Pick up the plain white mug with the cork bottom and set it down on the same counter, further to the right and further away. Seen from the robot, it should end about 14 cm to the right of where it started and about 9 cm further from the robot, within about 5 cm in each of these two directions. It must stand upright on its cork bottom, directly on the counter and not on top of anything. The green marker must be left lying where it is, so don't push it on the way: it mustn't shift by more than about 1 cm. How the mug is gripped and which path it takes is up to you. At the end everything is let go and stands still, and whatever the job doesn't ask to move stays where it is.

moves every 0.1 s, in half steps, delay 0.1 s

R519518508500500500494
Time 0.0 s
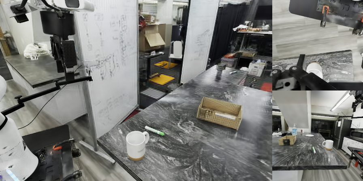C526 R447539354492599492440502580088e338482330

R538534514501500498494
R569562527503500497489
R591584535504500498494
R603600543504500498489
R610608546504502498494
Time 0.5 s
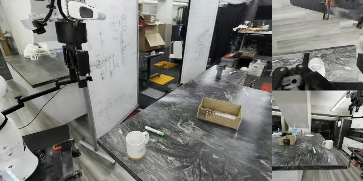C526 R458548357494600493440502580075e346477332

R609610548504502498489
R608610549506502500494
R606612548507504498489
R605612547507504498494
R603614543505504497489
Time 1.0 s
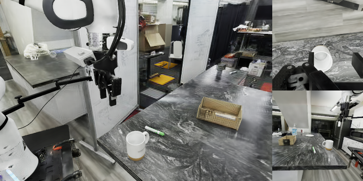C526 R476569365496600495440501580058e367470339

R601616541505502497495
R595622539505502497494
R592626536
R579632530504498498500
R569634524505498497500
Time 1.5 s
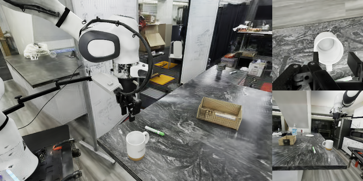C526 R492592372498600498441500581051e389469349

R551618517
R536598510
R526558506
R519526506
R515502507
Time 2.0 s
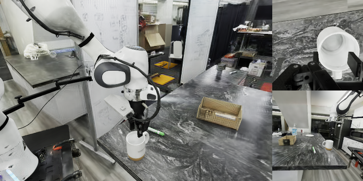C526 R497610373498600499441500581051e405472357

R510492506504498495500
R508492506504498495500
R505494507
R502494504
R500496503
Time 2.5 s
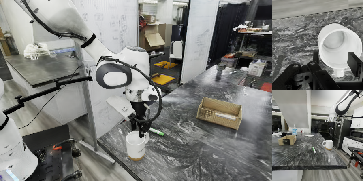C526 R498610374500600500441500580051e406473358

R499496502
R497496500
R497496500
R496498499
R496498499
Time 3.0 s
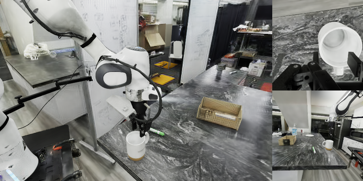C526 R499610374500600500440500580051e406473358

R494500500
R494500500
hold
hold
hold
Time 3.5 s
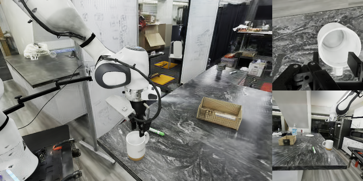C526 R498609374500600500440500580051e406473358

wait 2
R512518495
R523536488
R531562485
R535584480
R533596483
R532602488
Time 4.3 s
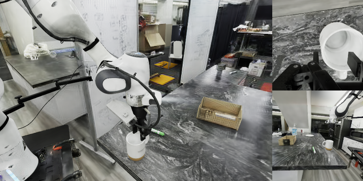C526 R500617372501600501441499581051e411475360

R526590494
R523578498
R520556501499500502488
R520538501499500502488
R519524503500500500474
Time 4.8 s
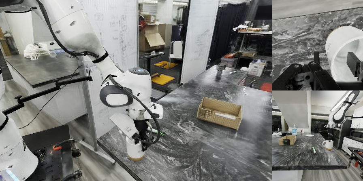C526 R501628371500600500441500581039e419480364

R517516501502500501483
R514514502502500501462
R513514500502500501472
R513516500502500501481
R510516501499500502490
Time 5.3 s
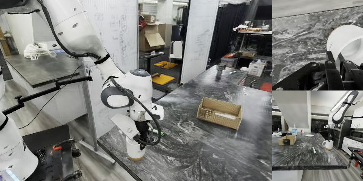C526 R502629371501600501441500580009e420481364

R510516501499500502491
R507516501499500502491
R511494499
R514470496
R526448488
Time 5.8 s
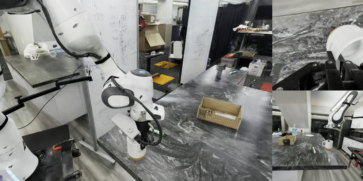C526 R503629372501600501440500580009e421481364

R537428479
R529434478
R516446482
R499460489
R491470492
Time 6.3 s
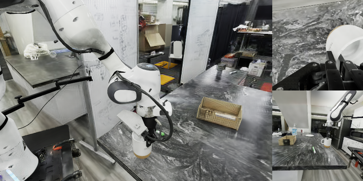C526 R509623370501600501441500581009e420480363

R490474494
R490474494
R491474495
R493480496
R493488499
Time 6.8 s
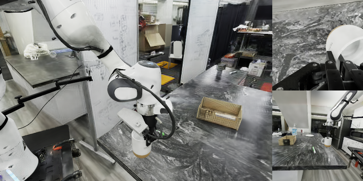C526 R508620369500600500440500580009e419479362

R493498502
R493504502
R496506502
R500504503
R503502503
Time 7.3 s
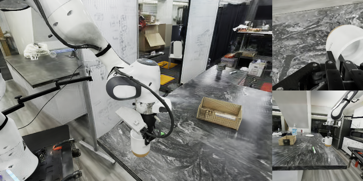C526 R507619369499600500441499580009e417478361

R504502501
R506502500
R506502500
R506502500
R506502500
R506502500
R506502500
hold
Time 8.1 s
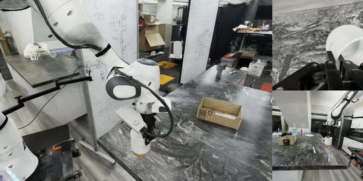C526 R507619369500600500441500581009e418479361

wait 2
R523502488
R546502476
R571502463
R586504455
R579508457
R582508456503498505491
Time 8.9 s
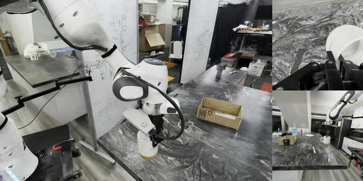C526 R518618363502600499442503581009e422481361

R583510461503498505491
R579508465505496507491
R583514468505496507491
R584522466506496505491
R566522478506498505491
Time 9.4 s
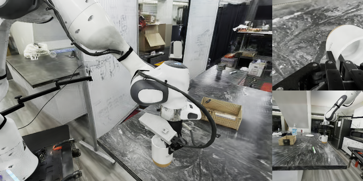C526 R532619354502600497441503581009e431488361

R550536487506498505491
R535546496508498506491
R522546505508496506491
R512542508509496505491
R505532510509498505491
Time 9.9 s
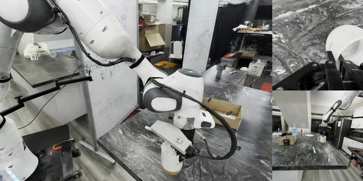C526 R538625351501600497441503581009e438494361

R502524510509498502491
R502518510509498502491
R505514510507498501491
R505514510507498501491
R505514510507498501491
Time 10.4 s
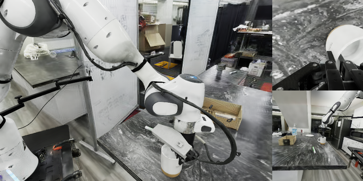C526 R538628351500600497441503581009e440496361

R504512508507498501540
R504512508507498501540
R504512508507498501540
R499516507509498502540
R496494507509498502540
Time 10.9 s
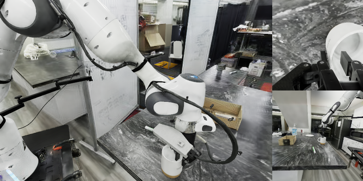C526 R539627351501600497441503581038e440496361

R496470505506498502540
R497428503503498503540
R492394506503498503533
R486380504502498504524
R480380499502498504515
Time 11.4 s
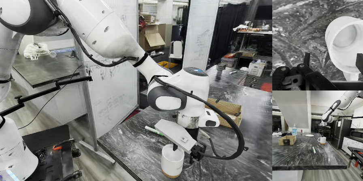C526 R542617353502600501441501581083e437494360

R477418496499500504506
R475456495
R477486493495500506500
R477502493495500506500
R477504493495500506500
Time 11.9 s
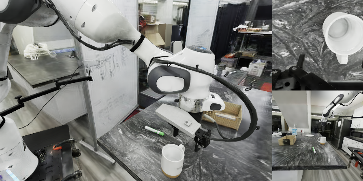C526 R542607353502600502440500580089e433489358

R478504495495500506500
R483502496
R488498498
R493496499
R494496500
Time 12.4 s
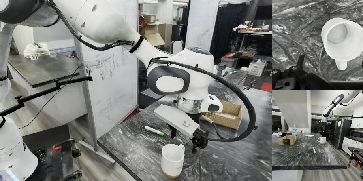C526 R539608352500600500440500580089e432489359

R497496500
R497496500
hold
hold
hold
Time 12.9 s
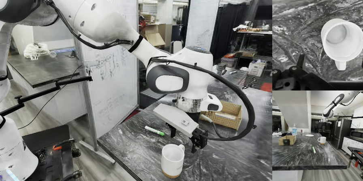C526 R539607352500600500441500580089e432488359

hold
hold
hold
hold
hold
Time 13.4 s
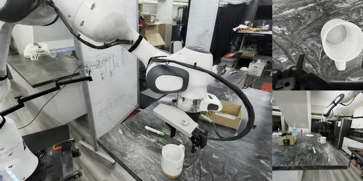C526 R539607352500600500441500580089e432488359

hold
hold
hold
hold
hold
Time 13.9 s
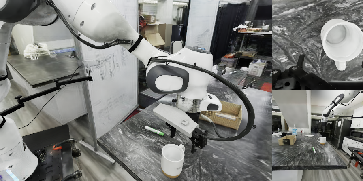C526 R539607352500600500441500580089e432488359

hold
hold
hold
hold
hold
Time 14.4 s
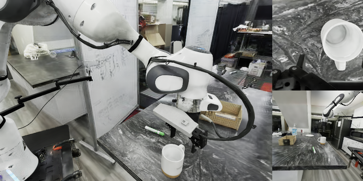C526 R539607352500600500441500580089e432488359

done
